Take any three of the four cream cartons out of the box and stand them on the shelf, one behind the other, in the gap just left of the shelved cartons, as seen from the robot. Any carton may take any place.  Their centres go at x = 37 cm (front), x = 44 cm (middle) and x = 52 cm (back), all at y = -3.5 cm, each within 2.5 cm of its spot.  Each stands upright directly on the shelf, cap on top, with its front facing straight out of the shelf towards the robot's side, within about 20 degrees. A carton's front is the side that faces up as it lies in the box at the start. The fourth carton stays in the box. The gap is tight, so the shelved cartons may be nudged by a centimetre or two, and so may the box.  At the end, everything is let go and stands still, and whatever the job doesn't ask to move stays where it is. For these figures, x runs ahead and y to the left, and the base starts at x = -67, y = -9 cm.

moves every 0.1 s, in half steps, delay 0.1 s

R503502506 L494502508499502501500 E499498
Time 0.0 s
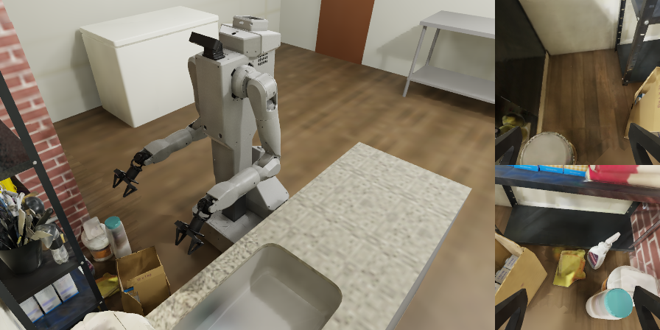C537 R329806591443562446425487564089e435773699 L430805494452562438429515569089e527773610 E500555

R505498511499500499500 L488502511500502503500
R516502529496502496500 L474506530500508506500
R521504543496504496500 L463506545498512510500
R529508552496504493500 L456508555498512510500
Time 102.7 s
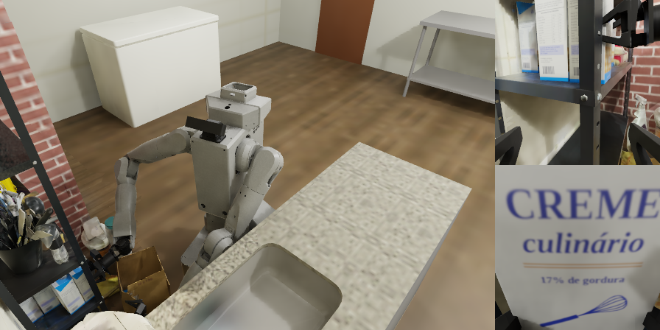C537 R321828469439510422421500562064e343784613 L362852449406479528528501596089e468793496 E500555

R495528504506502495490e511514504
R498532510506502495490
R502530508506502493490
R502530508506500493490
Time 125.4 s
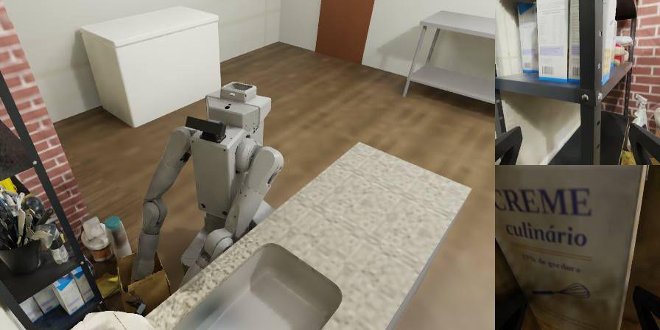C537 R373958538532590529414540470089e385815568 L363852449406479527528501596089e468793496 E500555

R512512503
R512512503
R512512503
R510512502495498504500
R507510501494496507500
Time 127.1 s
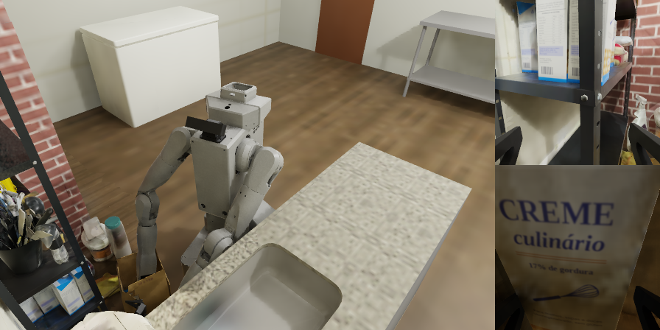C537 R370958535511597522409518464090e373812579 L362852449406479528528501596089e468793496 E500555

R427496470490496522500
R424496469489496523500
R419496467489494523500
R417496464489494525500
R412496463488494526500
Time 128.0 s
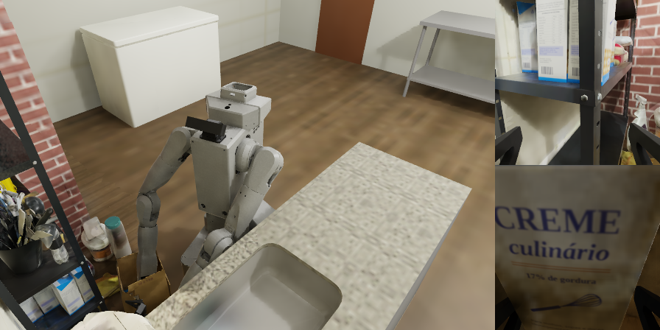C537 R367959534506598520409513462091e375812578 L362852449406479528528501596089e468793496 E500555

R426488468492498517500
R431488470492498517500
R436488472492498515500
R437488474493498514500
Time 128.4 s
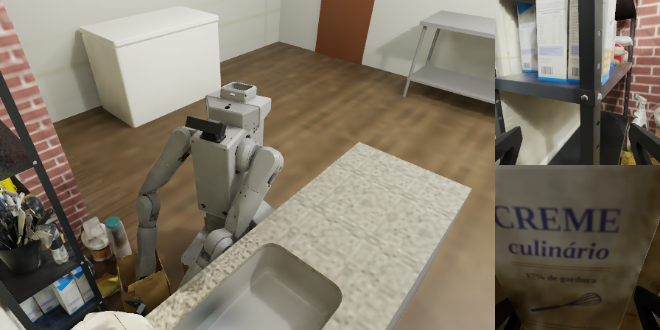C537 R365959533504598519409511461091e375812577 L362852449406479528528501596089e468793496 E500555

R437488474493498514500
R439488473493498514500
R446490479495498513500
R463492486497500508500
R479496492
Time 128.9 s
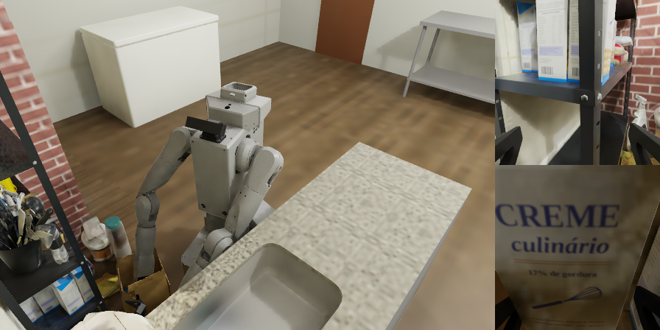C537 R359958530499599517409506460090e374812576 L362852449406479528528501596089e468793496 E500555

R489500496
R493500499
hold
hold
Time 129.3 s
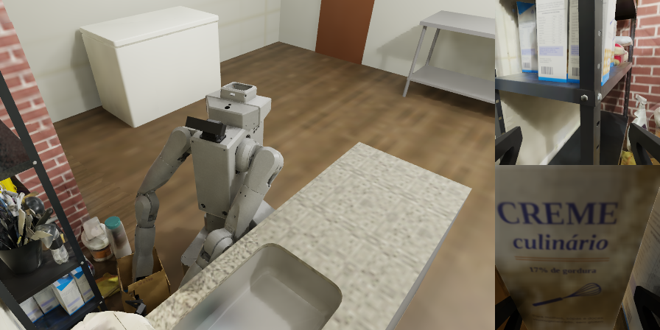C537 R358957530498599517408505460090e374811576 L362852449406479528528501596089e468793496 E500555

hold
R503502501
R505504506
R510508511
R513514514
R513512514
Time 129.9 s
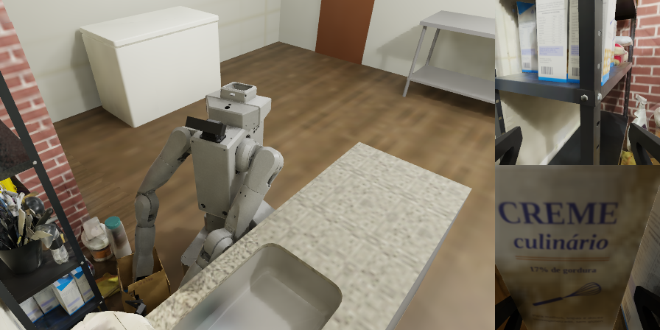C537 R358958530497599516408504460090e374811576 L362852449406479528528501596089e468793496 E500555

R514516516502500499495
R513520514501500497495
R513522514
R512522512
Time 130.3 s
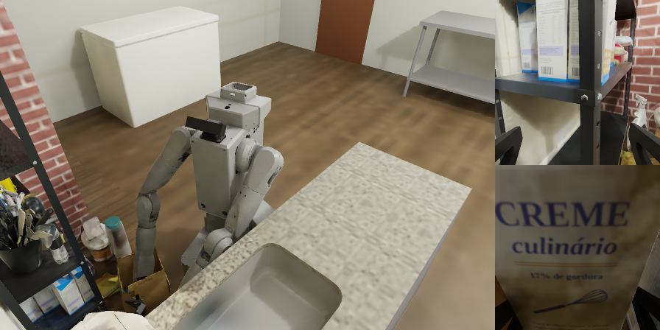C537 R358960530497599516408504460086e376813575 L363852449406479528528501596089e468793496 E500555

R511520510
R512514508
R512510508
R513508509
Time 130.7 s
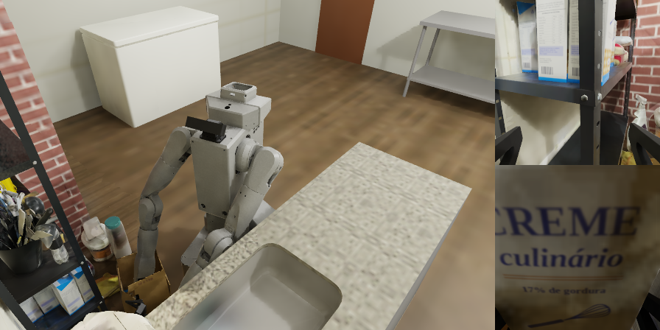C537 R358961531497599516408503460086e379814574 L363852449406479528528501596089e468793496 E500555

R513508509
R513508509
R513508509
R512506508
R509504505
R510504502
R508504503
R507502501
R505502502
R505502502
R503502503
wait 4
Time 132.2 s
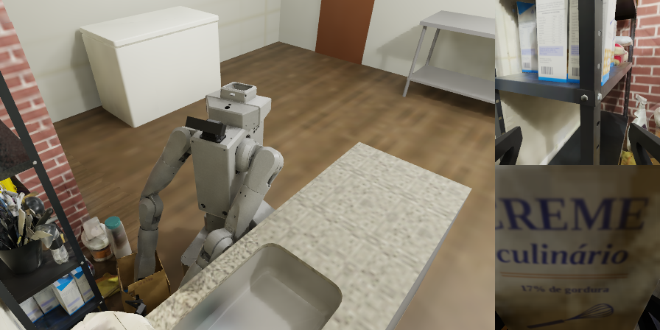C537 R358962531497599516408503460086e379814574 L363852449406479528528501596089e468793496 E500555

R501502497500500500460
R499502498500500500460
R496502495499498503469
R495502498499498503471
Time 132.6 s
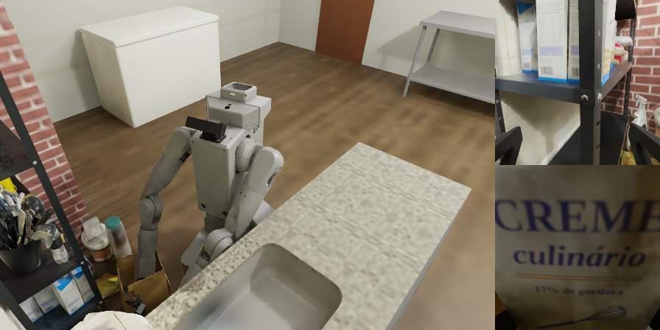C537 R359962532498599516408505461070e379814574 L363852449406479528528501596089e468793496 E500555

R495502498499498503471
R496502500499500503471
R495500498
R496496495
R495488494
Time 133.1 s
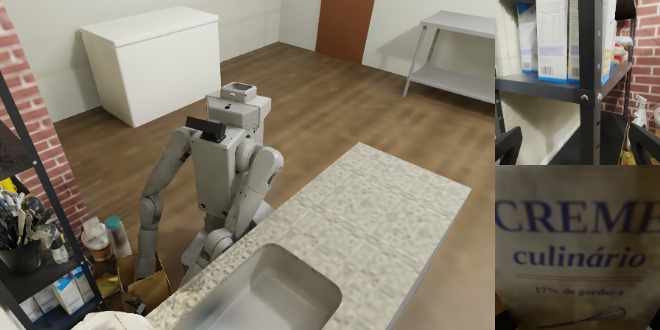C537 R359962532497599516408504461070e378814575 L363852449406479528528501596089e468793496 E500555

R492482497
R488476499
R483470497
R485472492
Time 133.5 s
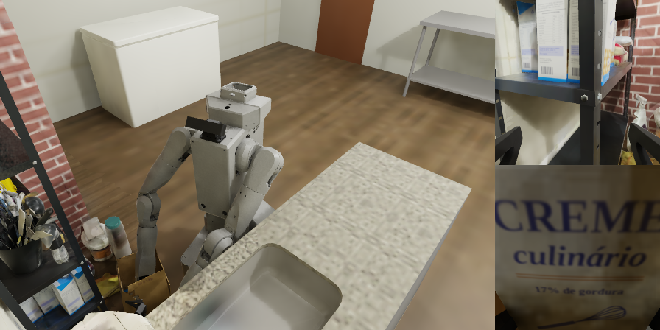C537 R359959533496599516409503459070e374812578 L363852449406479528528501596089e468793496 E500555

R486476489
R489484490
R491490491
R494492492
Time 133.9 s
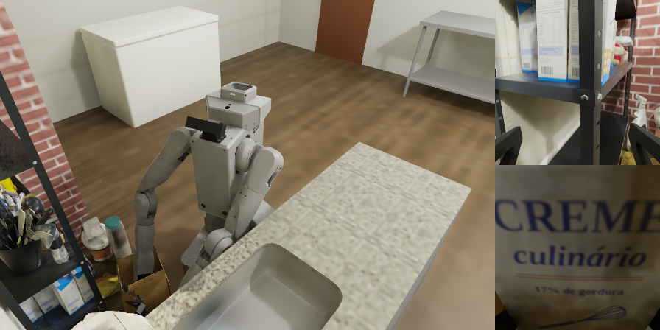C537 R358957532496599515409503459070e371811579 L363852449406479528528501596089e468793496 E500555

R494492492
R494492492
R496492491
R494494492
R497496493
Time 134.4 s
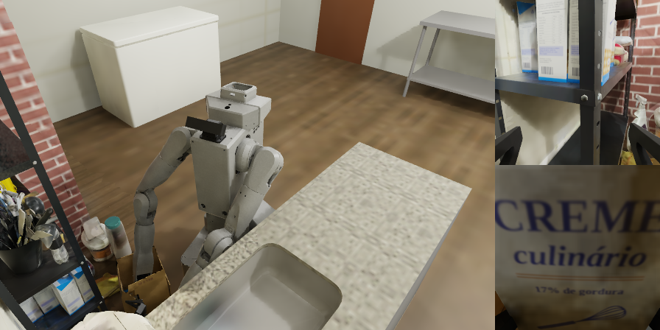C537 R357956532496599516409503459070e371810579 L363852449406479528528501596089e468793496 E500555

hold
R504502498
R504502500
hold
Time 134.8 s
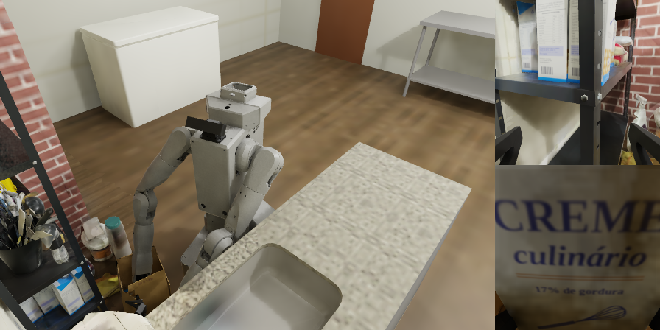C537 R356956531496599516408503460070e370810579 L363852449406479528528501596089e468793496 E500555

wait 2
R502498499
R502494499
R499484498
R494476501
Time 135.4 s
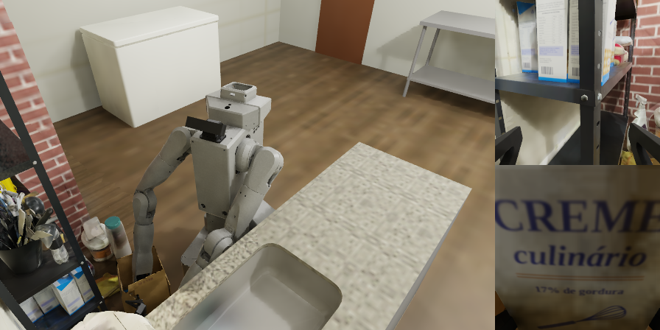C537 R358954531497599516409504459070e369809580 L363852449406479528528501596089e468793496 E500555

R487468501
R485464500
R486462498
R488462497
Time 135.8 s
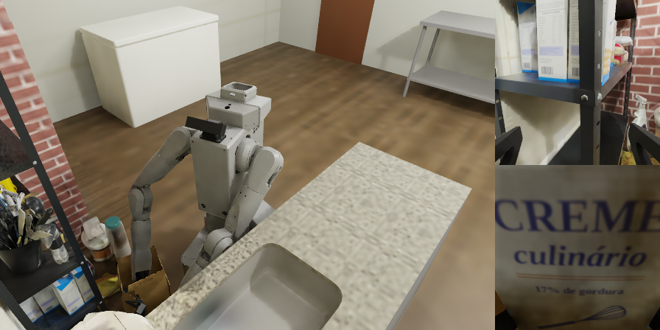C537 R357949532497599517409504460070e364806584 L363852449406479528528501596089e468793496 E500555

R491464495
R493464494
R493472494
R494480496e478480499
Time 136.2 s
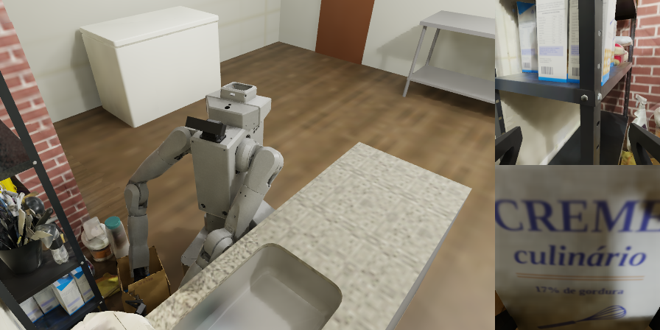C537 R357942531497599517409504460070e358802587 L363852449406479528528501596089e468793496 E500555

R494490496e484486494
R493492490
R495496494
R497498497
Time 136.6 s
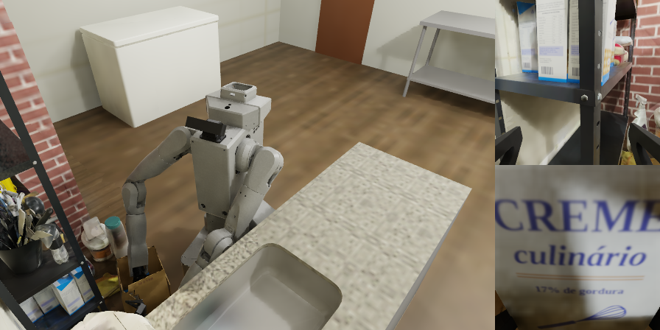C537 R356940531497599516408504460070e356800587 L363852449406479528528501596089e468793496 E500555

hold
hold
hold
hold
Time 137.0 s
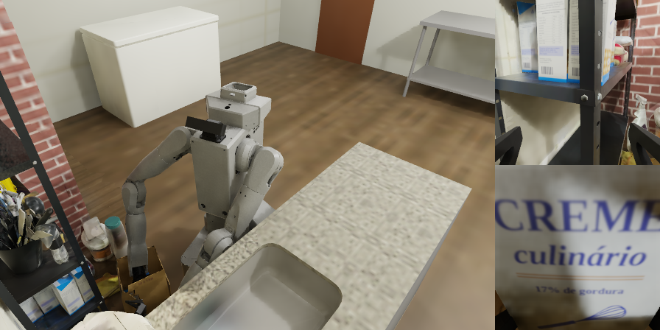C537 R356940531497599516408503460070e356800587 L363852449406479528528501596089e468793496 E500555

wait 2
R500502500500502500490
R502502499500506500490
R503502501500514500490
R507504506500520500490
R512506512500526500490
R514508516502532499490
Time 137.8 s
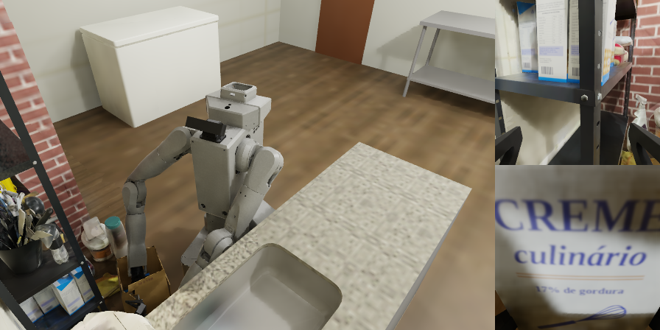C537 R356939529498599515404502473070e357800588 L363852449406479528528501596089e468793496 E500555

R515508517501536497490e506508513
R515508513501536497490e505506511
R512504508501534497490
R510502507502536499490
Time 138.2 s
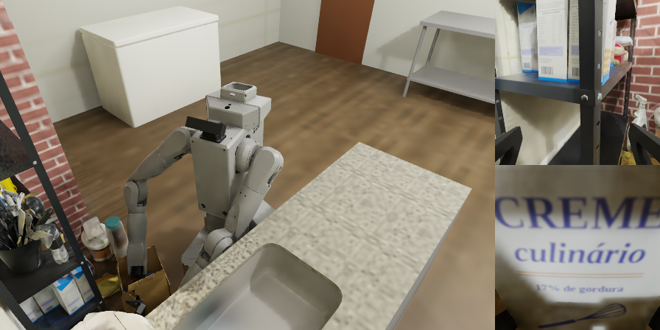C537 R357939530502599515400503495070e358802591 L363852449406479528528501596089e468793496 E500555

R510502507500536500490
R517498508499538498490e502504519
R521478508497538497490e486490533
R515456504495536498490
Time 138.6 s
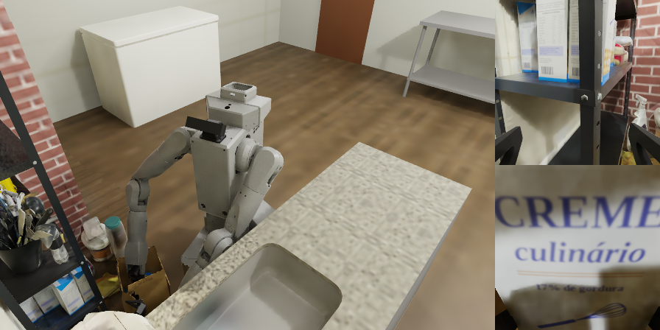C537 R359937530506599513403502526070e358802597 L363852449406479528528501596089e468793496 E500555

R504432498492534502490
R495420504494530505490
R501418513498518501490e453448546
R511420515501508497490e448442531
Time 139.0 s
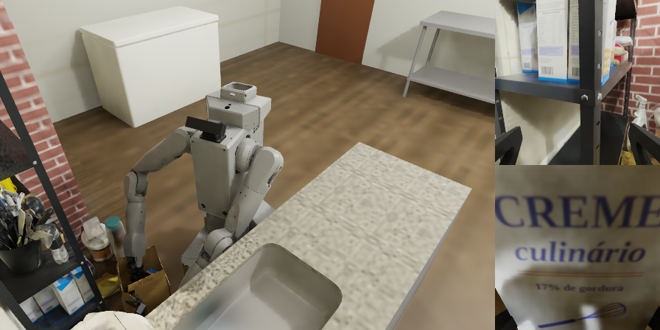C537 R359923528506600507410502544070e354798605 L363852449406479528528501596089e468793496 E500555

R505408502
R499396487
R493390485
R497394495496504502490e451428518
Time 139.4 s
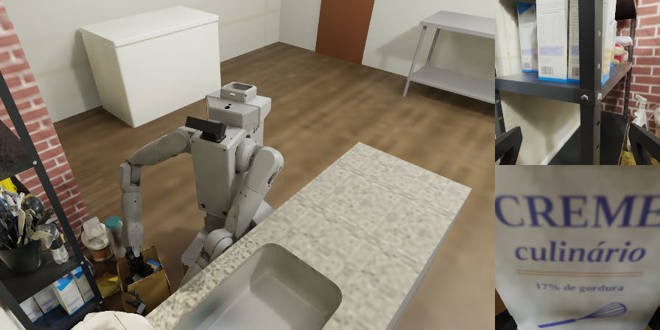C537 R360902529507599508412503547070e344785612 L363852449406479528528501596089e468793496 E500555

R502402504e452426516
R501398497
R498398490496506502490
R497402488495510503490
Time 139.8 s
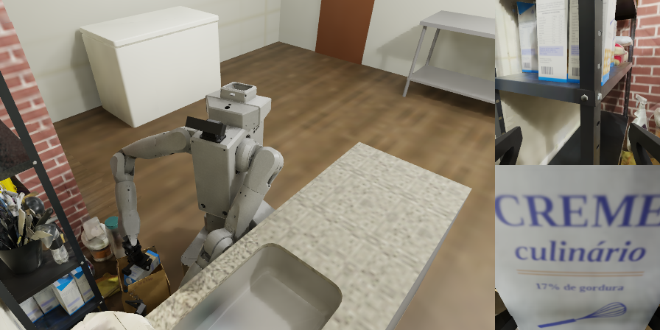C537 R362886531507599509412502548070e338774615 L363852449406479528528501596089e468793496 E500555

R501406493490514507490e472434520
R504408498488518512490e473430523
R498410496480516518490
R490416489472514524490
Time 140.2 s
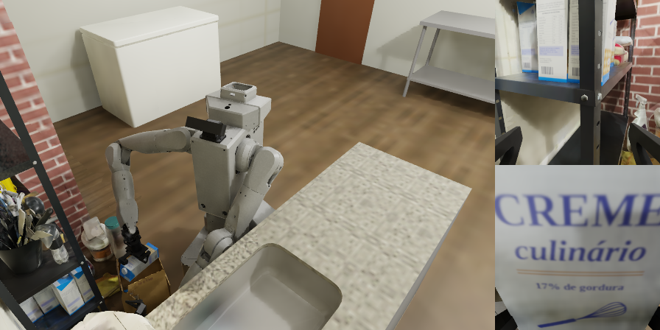C537 R362866530500600500418500558070e333761620 L363852449406479528528501596089e468793496 E500555

R487434491470508525490
R492448497473504523490
R486458484473500522490
R480460465470498521490
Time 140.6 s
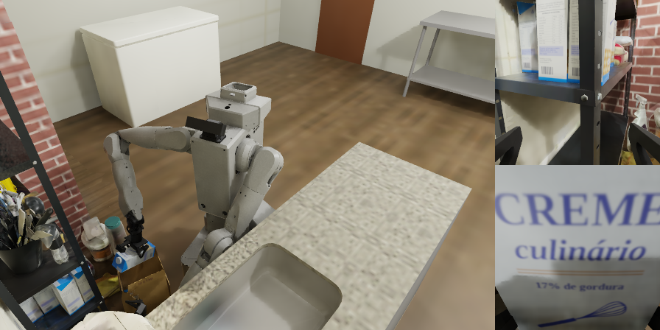C537 R360855528485597482420498560070e331753626 L363852449406479528528501596089e468793496 E500555

R468460449466500522490
R462460441467500524490
R474474457478500515490
R475474454478500515490
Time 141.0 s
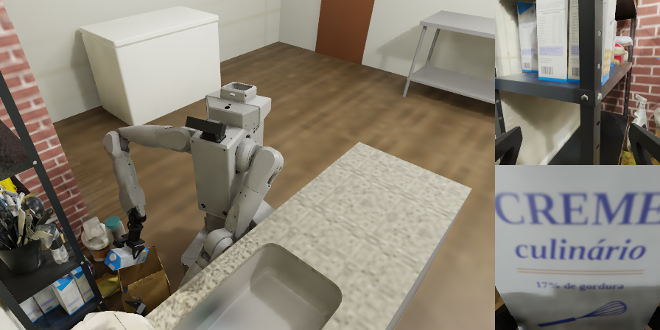C537 R354849520472589465420498560070e331750627 L363852449406479528528501596089e468793496 E500555

R467470443471498518490
R471472447474500516490
R471468447474500516490
R469464442470500521490
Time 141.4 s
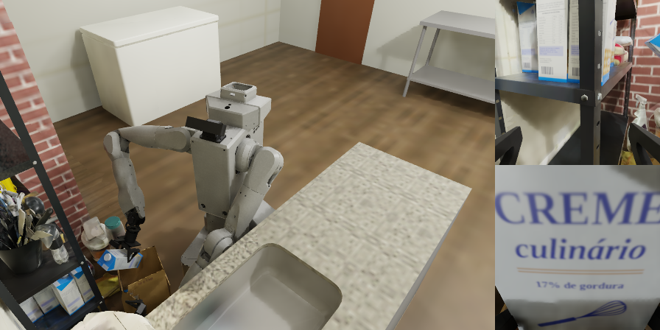C537 R349845512464580452419498558070e331752626 L363852449406479528528501596089e468793496 E500555

R466456436463500524490
R472454440463500524490
R478454448464500523490
R482458451464500523490
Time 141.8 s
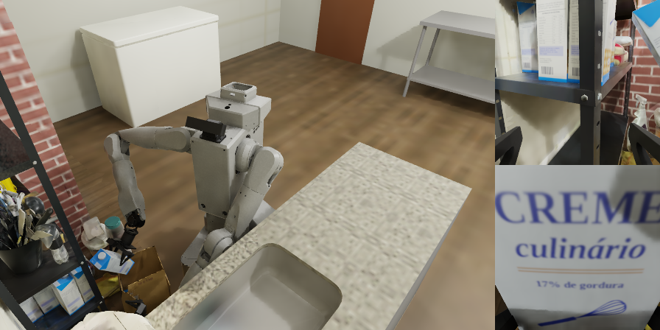C537 R343838502453562437418498558070e331754625 L363852449406479528528501596089e468793496 E500555

R483458455464502521490
R483456455462502522490
R486454456460502523490
R488452455460502523490
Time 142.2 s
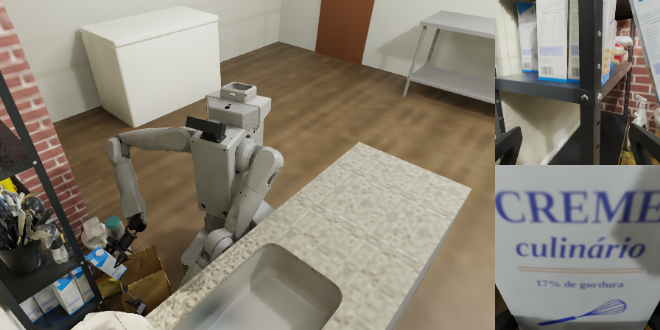C537 R339832495445540427419498559070e333759623 L363852449406479528528501596089e468793496 E500555

R491454458460502523490
R494454459460502523490
R500460467465500519490
R503466472471500513490
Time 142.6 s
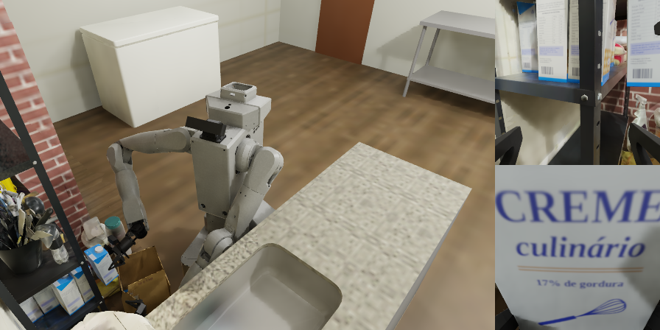C537 R337827490440518422421498561070e334765620 L363852449406479528528501596089e468793496 E500555

R505474482482498508490
R504478489488498503490
R503478492490498502490
R502478490490498502490
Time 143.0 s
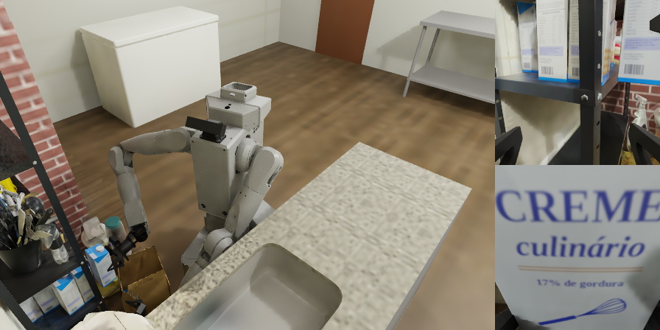C537 R337826488439511422421499562070e335768619 L363852449406479528528501596089e468793496 E500555

R502478490490498502490
R502478490490498502490
R503482492493498503490
R502488495
R503494497
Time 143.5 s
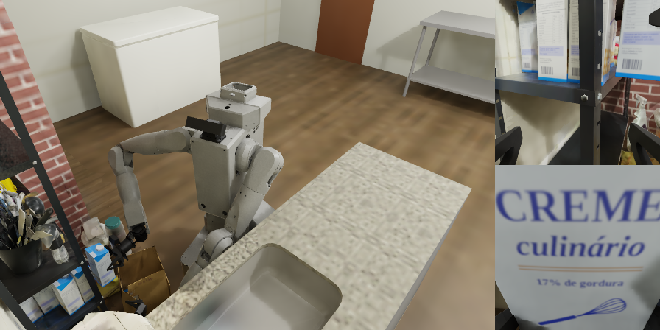C537 R337824487439508421421500561070e335768619 L363852449406479528528501596089e468793496 E500555

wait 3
R497500497
R493504494
R484506490
R477510484
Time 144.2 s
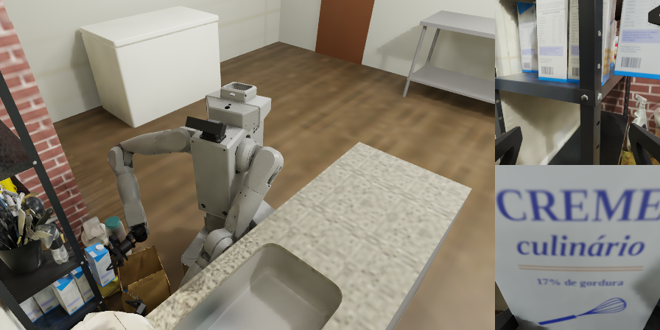C537 R337824487439507421421500561070e335769618 L363852449406479528528501596089e468793496 E500555

R475510479e513526499
R475508479498502501490e515530500
R486512489
R490518493
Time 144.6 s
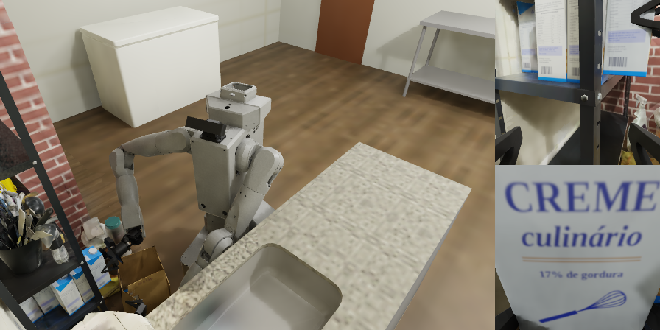C537 R333824483439505421421501562069e337771618 L363852449406479528528501596089e468793496 E500555

R484512490
R479508488
R480504485e512520501
R481502487e513522505
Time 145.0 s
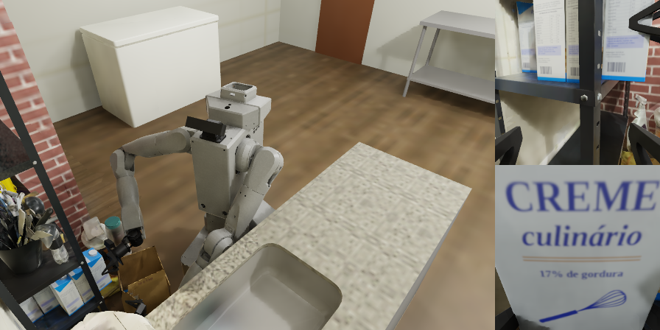C537 R332825481439506421421501561069e338774618 L362852449406479528528501596089e468793496 E500555

R482506491
R482508495
R485506496
R489504494
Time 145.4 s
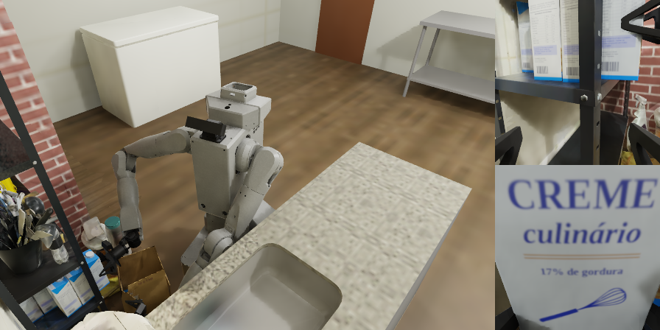C537 R330825480439506421421501561069e339776618 L362852449406479528528501596089e468793496 E500555

R488504497e506512504
R489504496e506510504
R491508500
R489506501
R489506501
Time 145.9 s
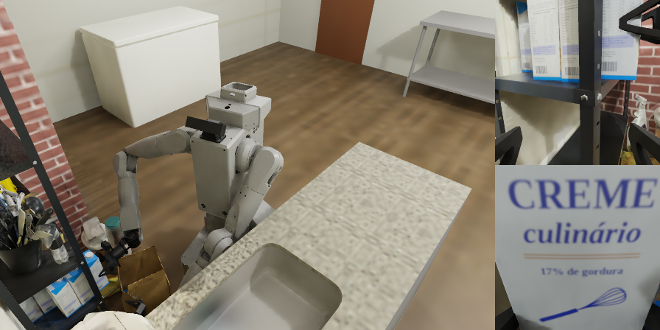C537 R330825479439506421421501561069e340777618 L362852449406479528528501596089e468793496 E500555

R491506500
R491506500
R491506500
R489506501
R489506501
R491506500
R491504500
R481506491
R472506482
R459506468500502500490
R451504461
R458504471e511524486
R463502477e513524490
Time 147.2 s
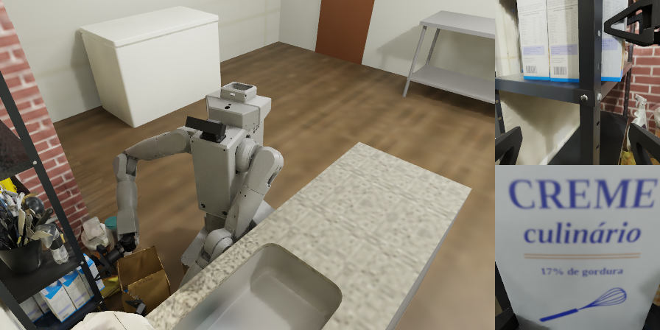C537 R324826473440506420420500560069e341780615 L362852449406479528528501596089e468793497 E500555

R468508484
R475508489
R479504492
R480504496
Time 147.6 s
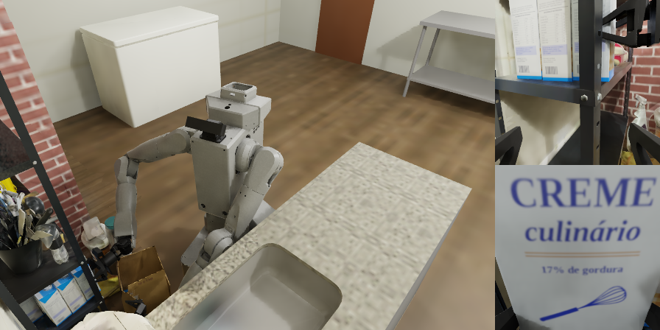C537 R322827471440505420420501560069e343783614 L362852449406479528528501596089e468793496 E500555

R483506497
R483510497e509516500
R485514496503502497490e512516501
R488518499
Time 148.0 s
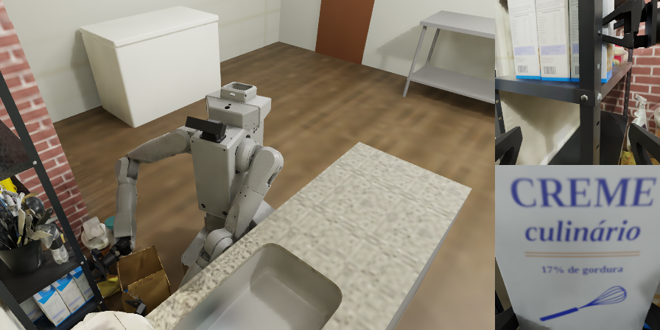C537 R321827470440505420420501560069e344784613 L362852449406479528528501596089e468793496 E500555

R490522502505502496490
R493524503506502495490
R495524503506502495490
R495526503506502495490
R497530503508502494490e512516503
R495530504508502494490e511514504
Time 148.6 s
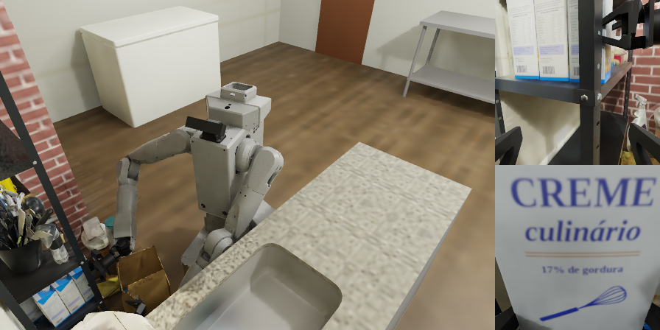C537 R321828469440506420420501560069e345785613 L362852449406479528528501596089e468793496 E500555

R494530507506502495490
R496528506506502495490
R498528505506502495490
R496528506506502495490
R496528506506502495490
R496528506506502495490
R496528506506502495490
R494528507506502495490
R494528507506502495490
R495528509506502495490
R496528506506502495490
R496528506506502495490
R497528508506502495514
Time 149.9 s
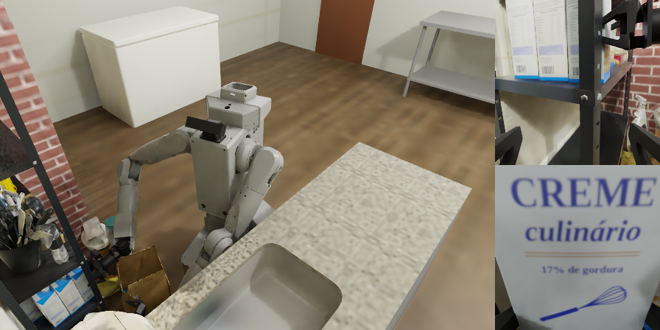C537 R321828469439506421421501561069e346786613 L362852449406479528528501596089e468793496 E500555

R494528507506502495514
R494528507506502495512
R504534509506500495500
R508534512506500495500
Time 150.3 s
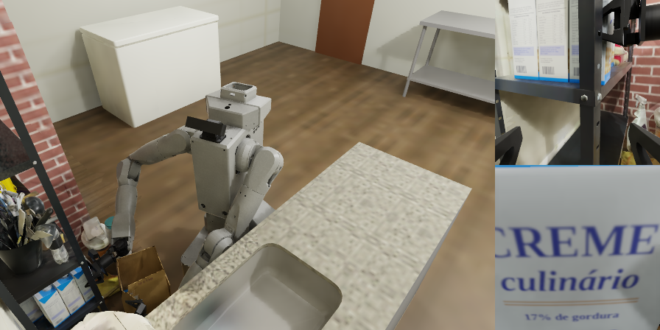C537 R319826468439505421421501562081e345786613 L362852449406479528528501596089e468793496 E500555

R507528510507500497500
R506524508505500497500
R512524516
R517516523
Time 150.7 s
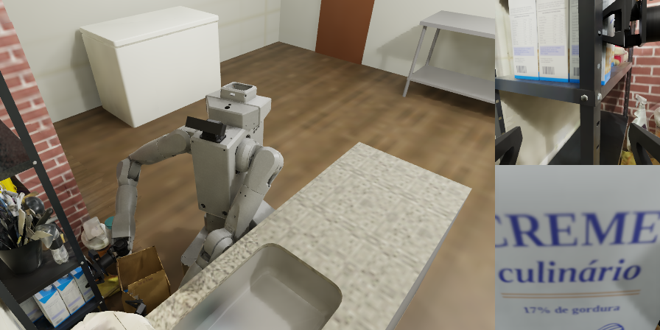C537 R320828469439507421421501561081e345786613 L363852449406479528528501596089e468793496 E500555

R528500531
R534492535
R525490530
R520496524
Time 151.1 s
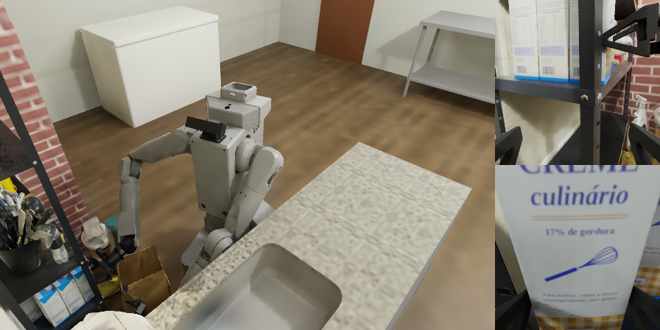C537 R326831475439510422421501562081e346785617 L363852449406479528528501596089e468793496 E500555

R518496520e514510525
R511494515e516514521
R513502514498500501491
R519508509498500501491
